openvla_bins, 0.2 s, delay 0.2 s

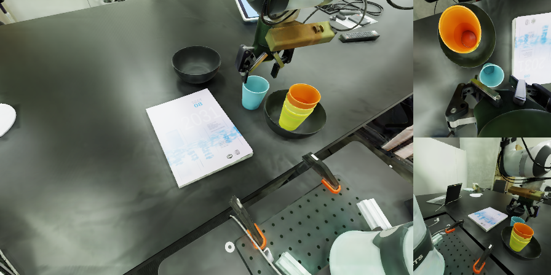R 148 -166 571, -3 58 81, -96 22 -19, 89. Camera 473, 2 -58 -82

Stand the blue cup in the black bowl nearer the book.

128 128 128 128 128 128 255
